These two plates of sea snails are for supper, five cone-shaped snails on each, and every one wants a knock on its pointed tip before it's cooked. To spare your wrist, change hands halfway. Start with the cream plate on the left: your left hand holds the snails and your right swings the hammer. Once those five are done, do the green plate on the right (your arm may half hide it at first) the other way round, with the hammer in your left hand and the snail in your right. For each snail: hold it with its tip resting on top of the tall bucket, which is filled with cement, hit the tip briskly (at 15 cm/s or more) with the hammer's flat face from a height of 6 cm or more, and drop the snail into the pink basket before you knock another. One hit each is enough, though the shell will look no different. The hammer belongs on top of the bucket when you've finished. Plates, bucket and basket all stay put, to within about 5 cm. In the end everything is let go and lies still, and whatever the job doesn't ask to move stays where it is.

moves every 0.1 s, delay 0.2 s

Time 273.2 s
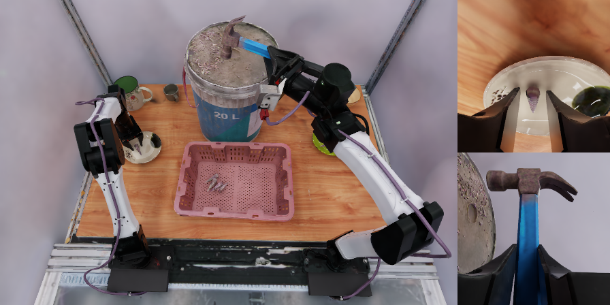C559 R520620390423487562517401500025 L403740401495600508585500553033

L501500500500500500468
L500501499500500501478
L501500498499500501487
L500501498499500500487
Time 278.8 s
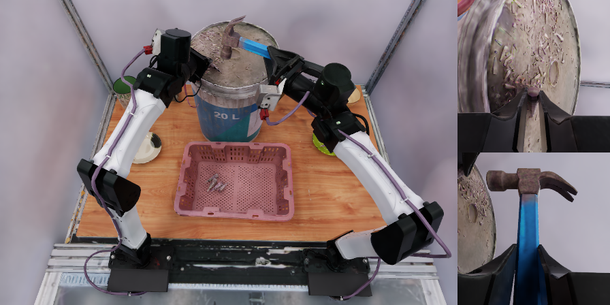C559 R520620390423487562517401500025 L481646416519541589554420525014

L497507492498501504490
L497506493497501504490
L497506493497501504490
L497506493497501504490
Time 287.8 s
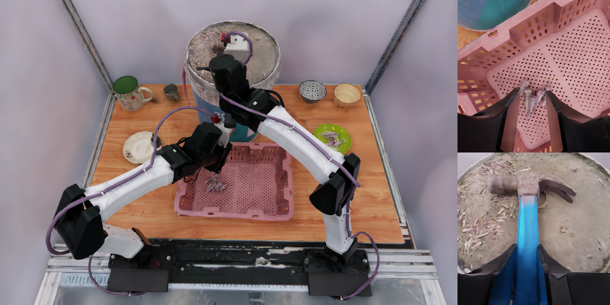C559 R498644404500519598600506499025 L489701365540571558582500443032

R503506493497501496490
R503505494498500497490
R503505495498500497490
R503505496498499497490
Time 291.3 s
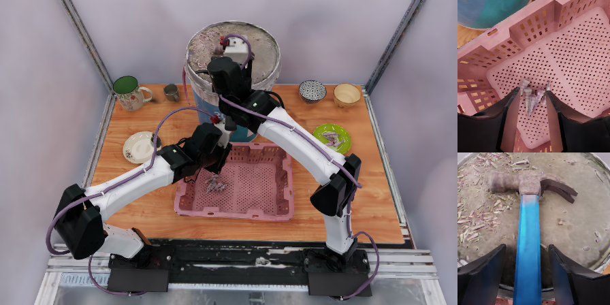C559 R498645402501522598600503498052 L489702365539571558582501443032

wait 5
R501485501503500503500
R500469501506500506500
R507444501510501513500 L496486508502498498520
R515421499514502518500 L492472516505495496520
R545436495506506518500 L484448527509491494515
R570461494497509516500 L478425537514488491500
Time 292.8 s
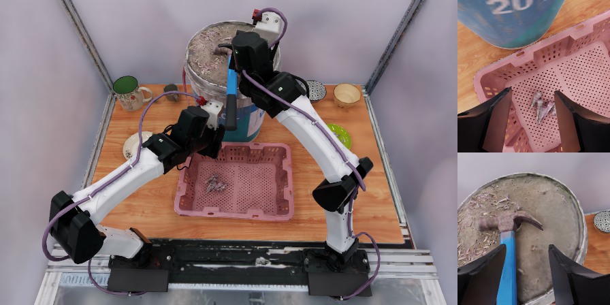C559 R519631405511523597597521484052 L482680376538558572589498455052

R573545481476516517494 L450416514516484494500
R564562490473518516494 L447416509516483495500
R552571500473518516495 L445415502516483495500
R544575507474519517500 L445413498517483495500
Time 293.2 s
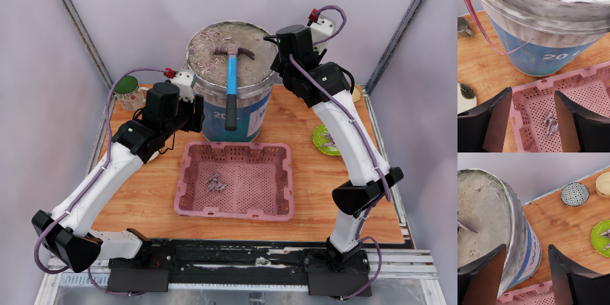C559 R545641402524544586588528461047 L469656383530543585595496469052

R538580514474519517500 L458417503517482495500
R536584516475519516500 L472421510517481495500
R537582511476521517500 L504446522513485496500
R538575507479522517500 L529472533507488497500
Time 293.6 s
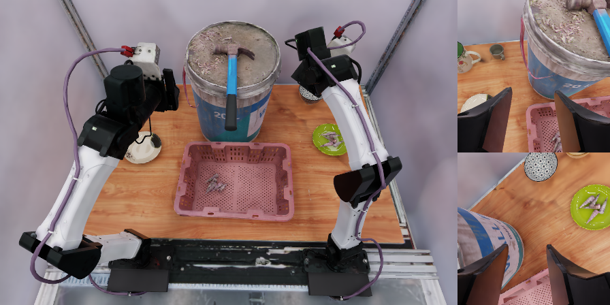C559 R561664408533568565573525436047 L455630383517524596599494484052

R541571501480524518500 L550499535502492498500
R542571497480526518500 L557506533501493498500
R543572490479528518500 L556504525504493496500
R543573485478529519500 L555497518506493494500
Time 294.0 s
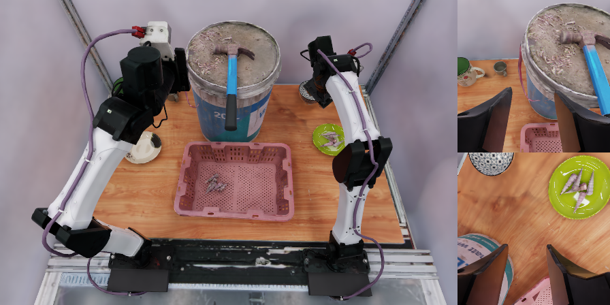C559 R575688411535585540552518416047 L469630393512523597599498488052

R540568479479530518500 L555494512508493493500
R538564475480530518500 L557495510508493492500
R529549475483526515500 L548496507507494493500
R520536477487522513500 L538496505506494493500
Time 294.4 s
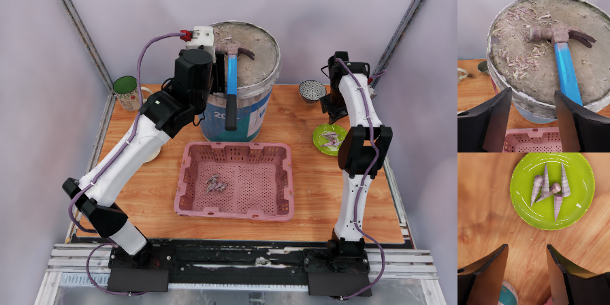C559 R591712409528595512522505403047 L489635396511522597599499489052

R507517483491514509500 L519489504505494493500
R499504488495508506500 L506483503505494492500
R495497490497503504500 L499480502505495492500
R495494493498502503500 L498482502505496493500
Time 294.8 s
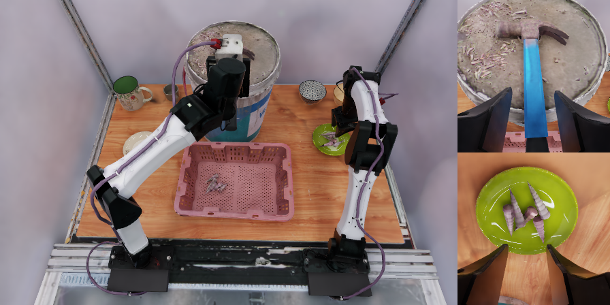C559 R598722405520598497504497400047 L499639397509521597600499490052

R496494493 L499484502504497494500
R496494493 L500485501504497494500
R497494494 L500487501503498495500
R498494496 L501491501502499496500
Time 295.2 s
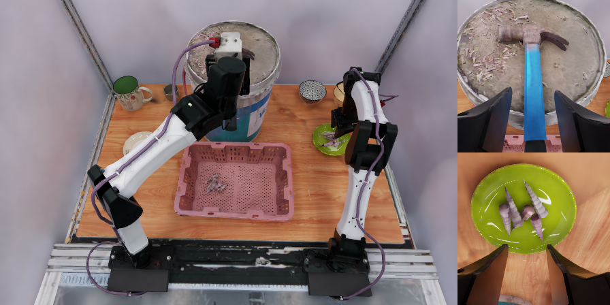C559 R597722404518598496503495400047 L498637397508518598600497493052

R499494498 L502497500
R500494500 L502502500
R501495501 L502504500
R501495502 L502504500
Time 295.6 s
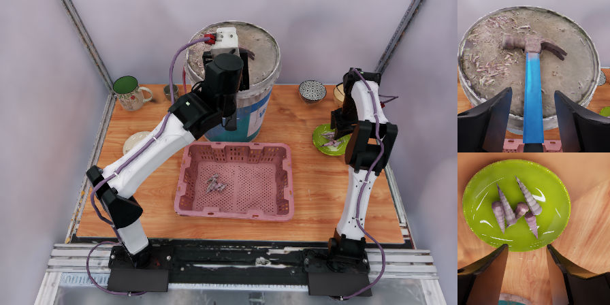C559 R597722403517598494502493400047 L498633397507515599600492494052

R501495502 L502504500
R500495503 L502503500
R500495502 L501503500
R500495502
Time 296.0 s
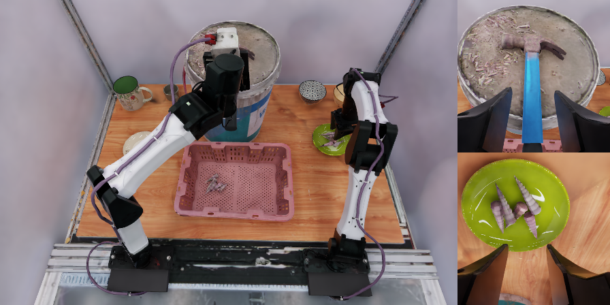C559 R597722403517598494502493400047 L498634397507516598600492494052

R501496501
R501496501
R500497501
hold
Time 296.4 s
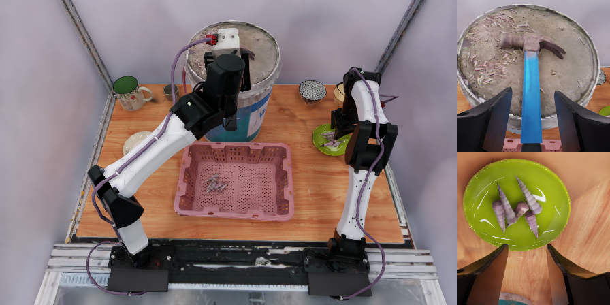C559 R597721403517598495502494400047 L499634397507516598600493494052

hold
hold
hold
hold
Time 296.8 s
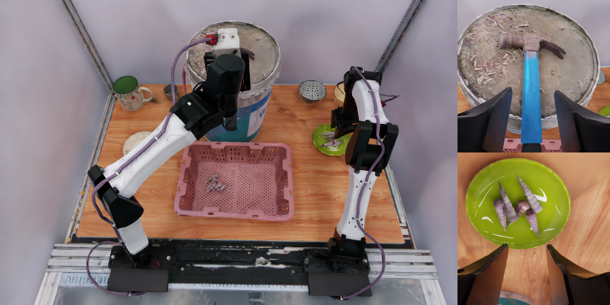C559 R597721403517598495502495400047 L499634397507516598600493494052

R498515497497493501479 L500507510499499502500
R497528493493486503479 L500513521498498503500
R496539492490486504484 L500518523497498504500
R496545492488488504500 L500521522496498505500
R497548493488492504500 L497520513496498505500
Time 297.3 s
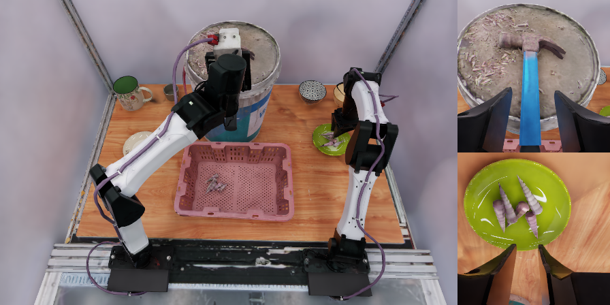C559 R596723403517598495508493401026 L500636400506517598600494495052

R497549493488494504500 L497516506497499505500
R497541494490495503500 L496514503498499504500
R498533495492496502500 L496517503497499505500
R499526496494497502500 L496517503497500505500
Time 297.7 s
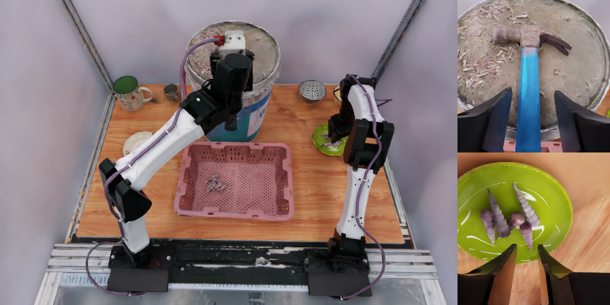C559 R596732401515598488513486402026 L500641403505521598600497495052

R499523497495497502500 L496514503498500504500
R499521497495497502500 L496512503498499504500
R499520496495498502500 L496510503498499503500
R499520496495498502500 L495508503499499503500
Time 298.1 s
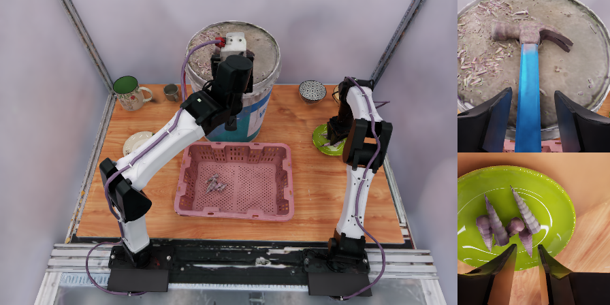C559 R596733401515598487514485402026 L500643403505522597600498495052

R499520496495498502500 L495507503499499503500
R498518496495498501500 L495508503499499503500
R499511497497498501500 L496505502
R499504499 L498502501
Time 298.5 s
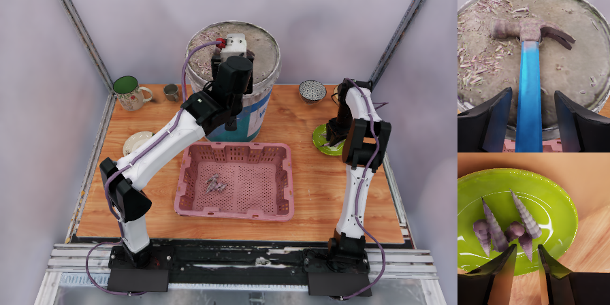C559 R596737401514598484515482403026 L500645403504523597600500495052

R500504498
R500504498 L500498500
R500504498 L500498500
R500503498 L500498500
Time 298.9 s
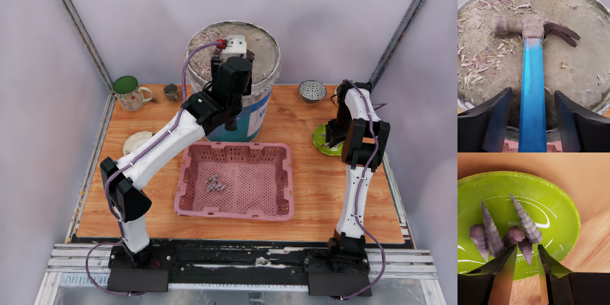C559 R596737401514598484516482403026 L499646404504524597600502496052

R499503498
R500503498
R500503498 L500498500
R500503498
R500503498
R499503498
R499503498
R500503498
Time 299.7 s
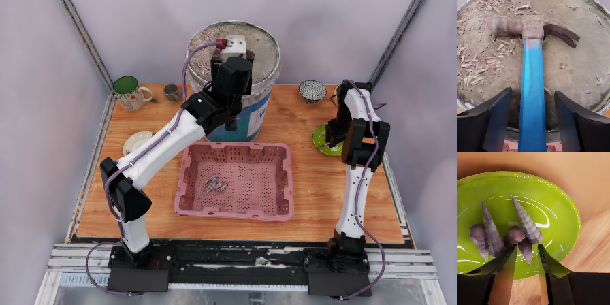C559 R596737401514598485516482403026 L499646404504523597600501496052

R500502498499501500475 L500500500500500500460
R500501498499501500475 L500500500500500500460
R500500496499500500484 L499500500500500500460
R500500496498500500488 L500500500500500499477
R500500496498501500488 L500500499500500499477
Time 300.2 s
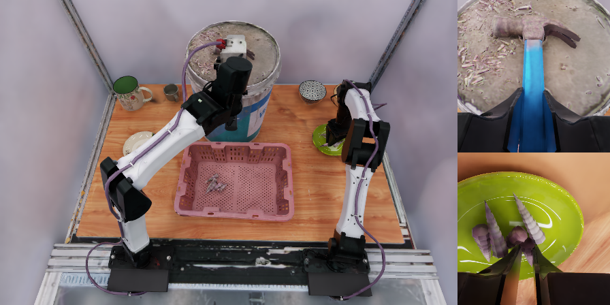C559 R596738402514598485516483403013 L499646404504523597600501496025

R500500496498500500488 L500500499500500500477
R500500496
R500500496
R500500496
R500500496
R500500496
R500500496
R500500496
R500500496
R500500496
R500500496
R500500496
R500493496500501499490 L500484501503500496490
R500486496501501499490 L501467502506500493490
R500475497504501499490 L501447501510500489490
R500464497506500499490 L501426500514500485490
R493440506514498499490 L502417506516505474490
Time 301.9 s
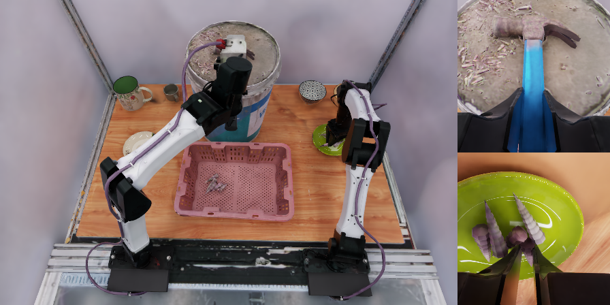C559 R596738401514598486516484403013 L499645403504523597600502496025

R487417518523495500490 L501414511517509464490
R476395531533490501490 L501426515514517453490
R466382539540486502490 L500434517511523446490
R459381538542483503490 L499433509508528440490
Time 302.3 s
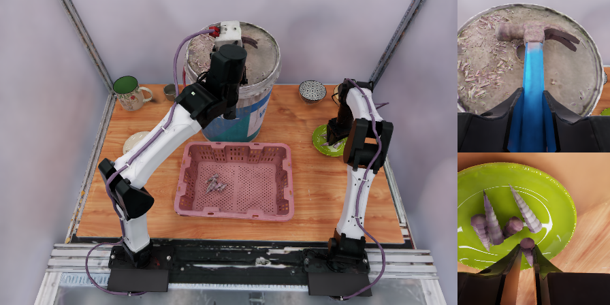C559 R594728402513599494518492402013 L500636406511520597599486491025

R457384534541481504490 L500428496507533438490
R458385528541481504490 L500418480506537437490
R459382523541481504490 L499419469504540439490
R458376515542481503490 L496423455500543442490
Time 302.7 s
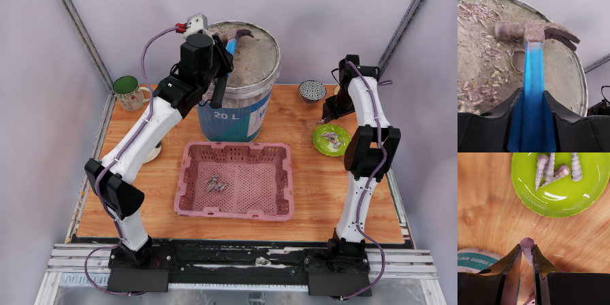C559 R582703410508596526533523408013 L494637414534519592580443482025

R457370509543480503490 L494427443498547446490
R458368500544480502490 L490432430495548452490
R459367493544480502490 L486437421494549458490
R460368484544481502490 L488440423497543468490
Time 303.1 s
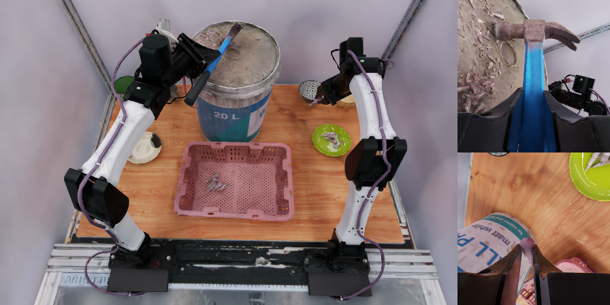C559 R571679413498585553545548425013 L487634409562510578539410481025

R460369478544481502490 L490442428501538475490
R457371474544480502490 L496442443509528483490
R454372471545479501490 L500445455514520489490
R444382478544478501490 L502450466517513493490
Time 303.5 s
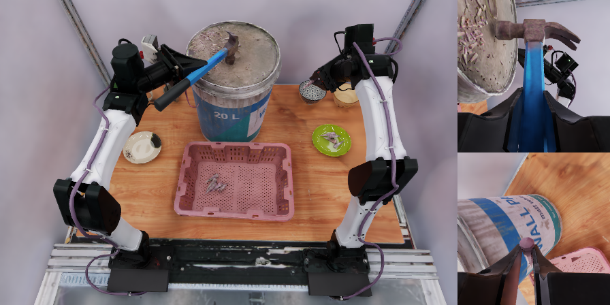C559 R560653409486565574554568451013 L482632396582503557508400494025

R437391484543477501490 L501456473517508495490
R431416498537480502490 L499459478517505496490
R430438510532483502490 L498461480516504496490
R431461519526487503490 L498463482516503497490
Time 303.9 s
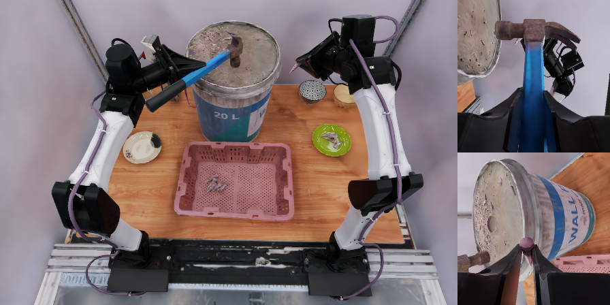C559 R542634406469543585561577483013 L483628392586499550503400493025

R431476526521489503490 L498469487514502498490
R444484522517492502490 L498477494511500499490
R456485516515495502490 L499486501507499499490
R476483508512498502490 L498492505504498499490
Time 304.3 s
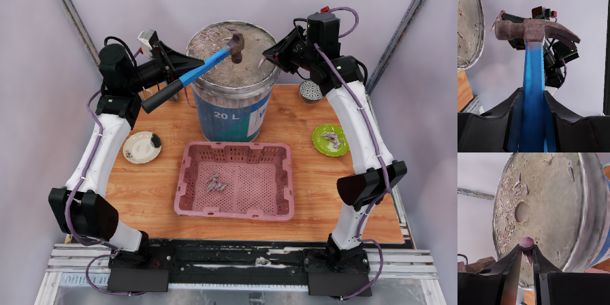C559 R519638413456536582562578499013 L483621386589492545500402482025

R490483503511500501490 L499496506
R497488500508500501490 L499500506
R500494498505500500490 L500503507
R501498495502500498490 L500505507498498500490
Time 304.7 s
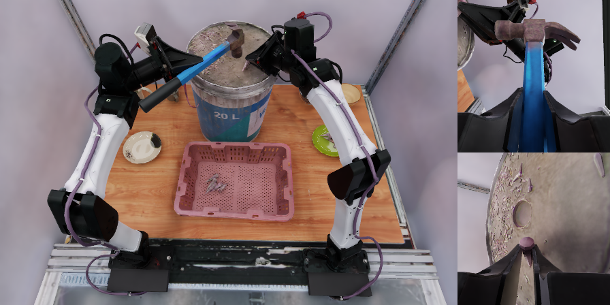C559 R513643417454534582562578502013 L483618385589488545499403477025

R502502493500500497490 L500505507497498500490
R503501492 L500505507497498500490
R503501492 L500505506497499500490
R503500491499501497490 L500505505
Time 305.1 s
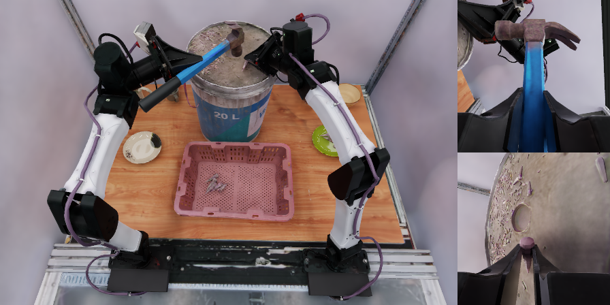C559 R512644418453533582562579504013 L483617386588488545499403477025

R503499491499500497490 L501504503
R503499491499500497490 L500502500
R503499491499500497490 L500501499
R503499492 L500500498
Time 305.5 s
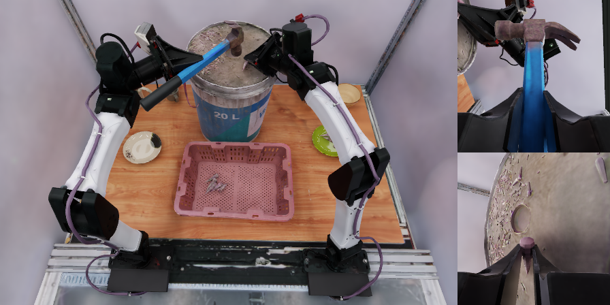C559 R512644418454532583562579504013 L483619387588489546499402478025

R502498493 L500499498
R500499496 L500499498
R498498499 L500499498
R498498500 L500499498
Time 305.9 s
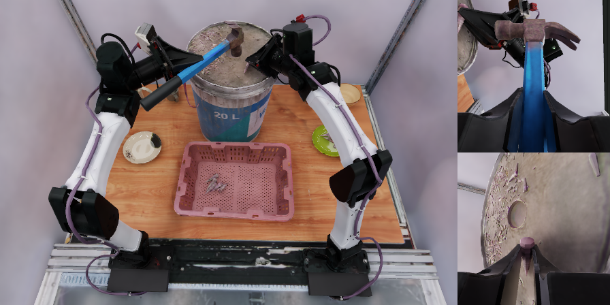C559 R513645416455535582565576502013 L483619387588489546499402479025

R498498500 L500500498
R498498500 L500499498
R498498500 L500500498
R498498500
R498498500
R498498500
R498498500
R498498500
R499498500 L506496497502502500490
R499498500 L513493496503504500490
R499498500 L512493497503503500490
R499498501 L510494498502503500490
R499498501 L510523505494502501490
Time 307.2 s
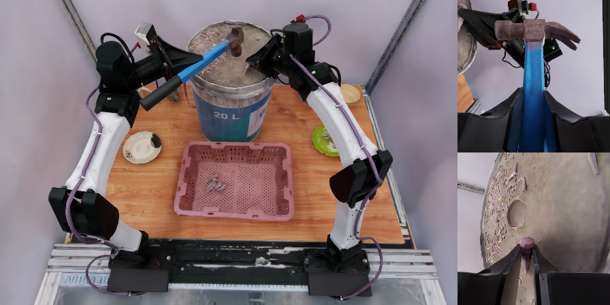C559 R513645416455535582565576502013 L483617387588489546499403478025

R499498501 L510551513486502503490
R499498501 L512584523477502504490
R499498501 L515613530469502506490
R499498501 L513594525474502505490
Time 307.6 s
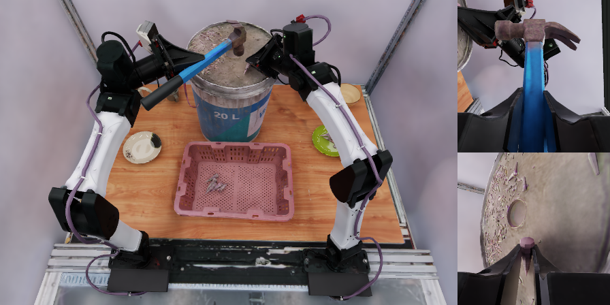C559 R513645416455535582565576502013 L484622387589491545499402482025

R499498501 L510564517482502503490
R500500500500500500490 L500500500500500500490
L500500500
L498501501
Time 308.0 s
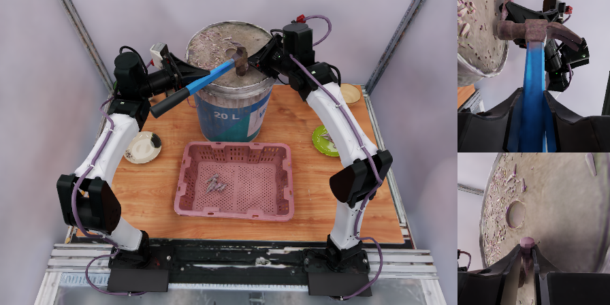C559 R514645416456535583565576502013 L485636392589499545501400495025

hold
hold
L501502500
L501502500
L501502500
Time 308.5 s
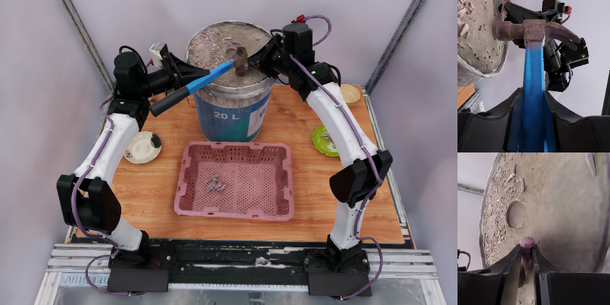C559 R514645416456535583565576502013 L485636392589498545501400495025

L500487497503500500490
L499472495506500499490
L499459493510500498490
L499450492514500498490
L504455493513501498490
L509465496511502498490
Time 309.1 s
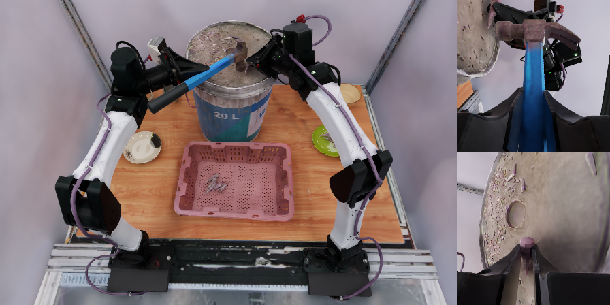C559 R514645416456535583565576502013 L485627391589495545500401489025

L510481498506502499490
L508496503
L507505505
L506506505
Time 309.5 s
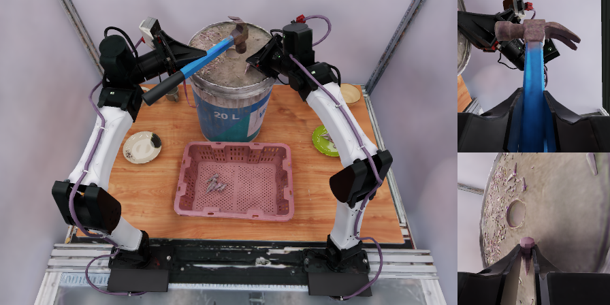C559 R514645416456535582565576502013 L485616389590489543498402479025

L505504504
L505503503
L505502502
L503501502
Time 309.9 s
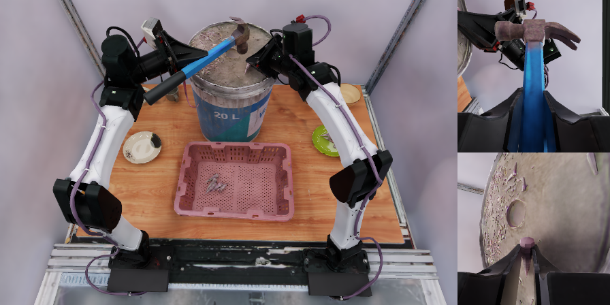C559 R514645416456535582565576502013 L486618389590489543498402480025

hold
L499498501
L499497500
L499497500
